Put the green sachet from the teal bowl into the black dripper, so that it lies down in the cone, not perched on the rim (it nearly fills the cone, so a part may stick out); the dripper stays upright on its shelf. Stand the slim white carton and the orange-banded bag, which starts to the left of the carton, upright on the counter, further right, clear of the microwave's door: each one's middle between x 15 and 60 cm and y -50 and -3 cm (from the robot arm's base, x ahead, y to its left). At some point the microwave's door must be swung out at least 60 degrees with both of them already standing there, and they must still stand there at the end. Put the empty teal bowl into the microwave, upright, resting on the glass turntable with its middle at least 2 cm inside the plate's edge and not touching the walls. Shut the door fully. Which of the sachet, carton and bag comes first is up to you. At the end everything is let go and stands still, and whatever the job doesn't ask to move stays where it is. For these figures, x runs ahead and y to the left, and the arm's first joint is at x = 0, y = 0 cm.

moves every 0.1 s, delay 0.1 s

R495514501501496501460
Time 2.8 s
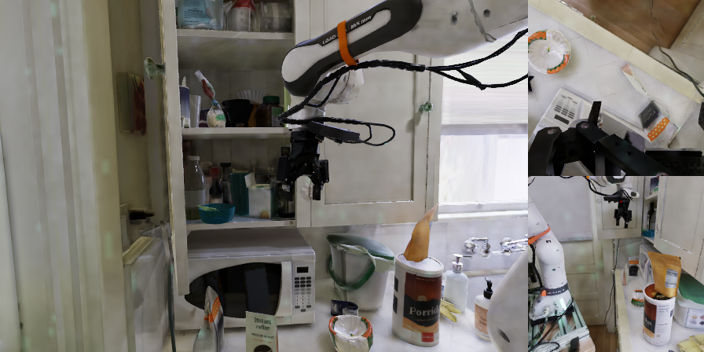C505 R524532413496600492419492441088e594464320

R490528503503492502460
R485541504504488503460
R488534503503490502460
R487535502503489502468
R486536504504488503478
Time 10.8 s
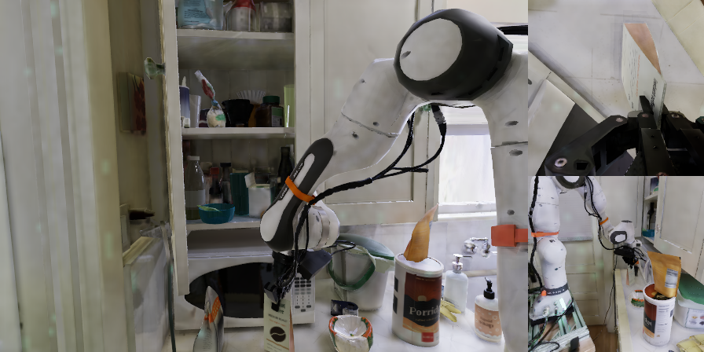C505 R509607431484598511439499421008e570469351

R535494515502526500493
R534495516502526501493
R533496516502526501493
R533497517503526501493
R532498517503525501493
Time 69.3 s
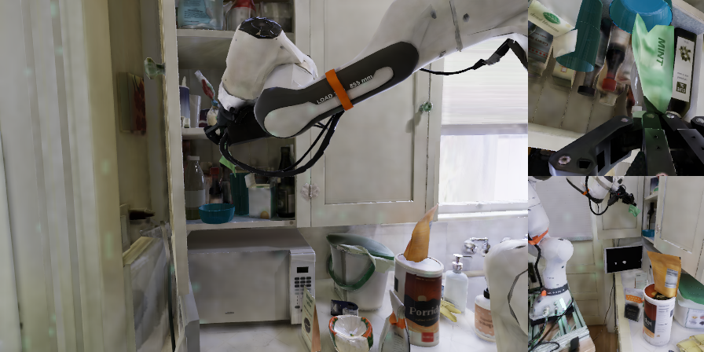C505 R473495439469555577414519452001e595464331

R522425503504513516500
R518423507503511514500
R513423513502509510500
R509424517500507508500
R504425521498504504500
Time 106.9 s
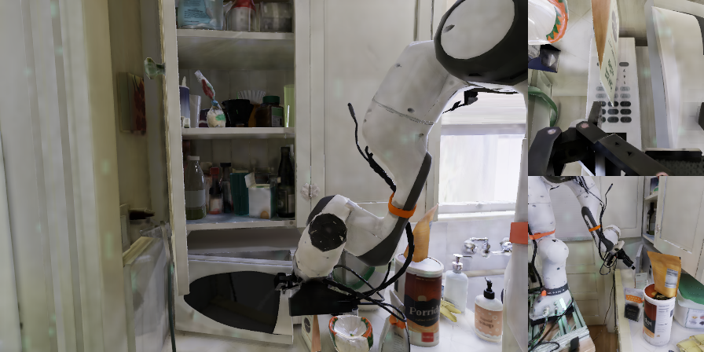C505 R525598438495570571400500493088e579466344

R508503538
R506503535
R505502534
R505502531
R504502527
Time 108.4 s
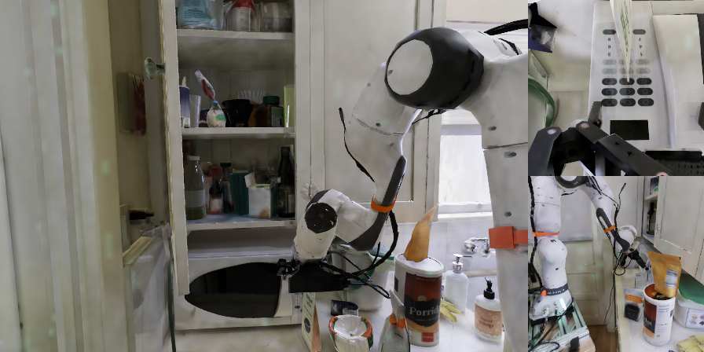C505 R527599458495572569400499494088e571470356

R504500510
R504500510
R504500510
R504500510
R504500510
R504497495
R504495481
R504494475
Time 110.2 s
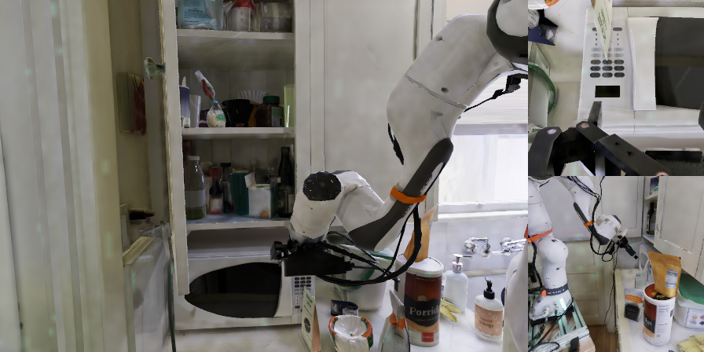C505 R522580440494573568400499493088e590464335

R506498494
R503497495
R501497496
R500498498
hold
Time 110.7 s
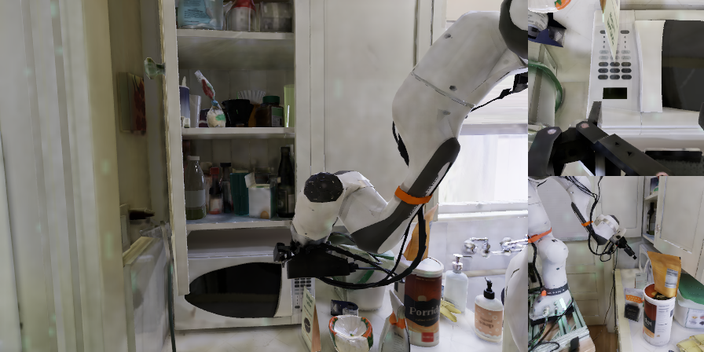C505 R524580438496572569400500494088e592464334

hold
hold
R499501501
hold
hold
R499501501
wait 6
R499501502
hold
hold
hold
R499500502
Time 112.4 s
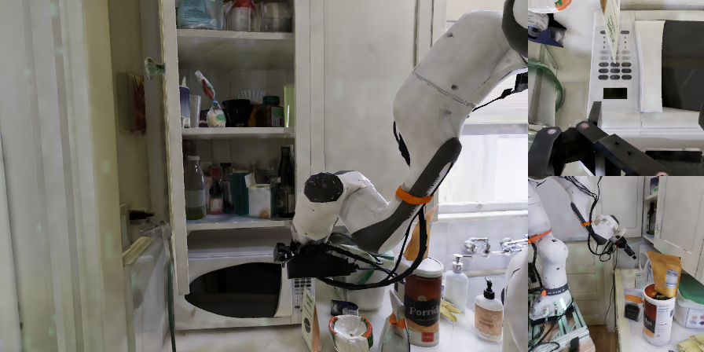C505 R524580438496572569400500494088e592464333

hold
hold
hold
hold
hold
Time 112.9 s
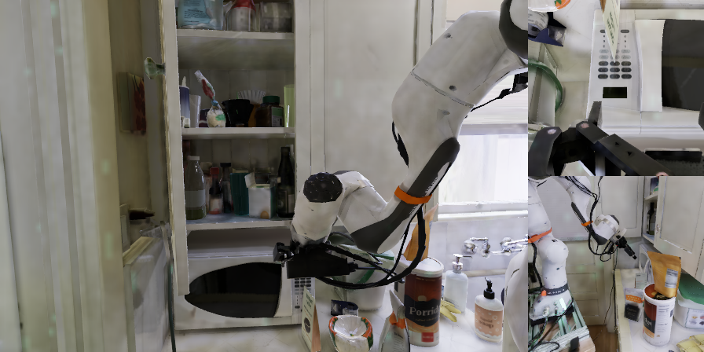C505 R524580439496572569400501494088e592464334

hold
hold
hold
hold
hold
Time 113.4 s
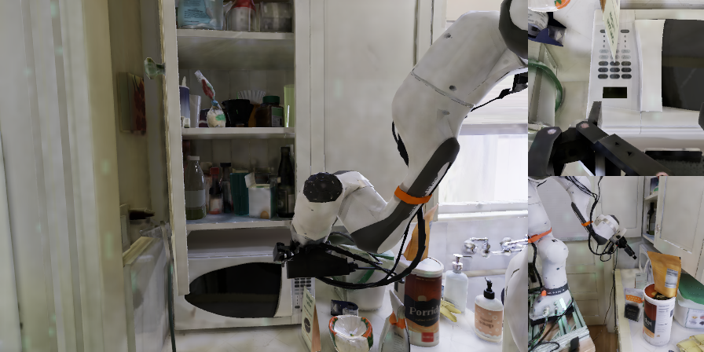C505 R524580439496572569400501494088e592464334

done
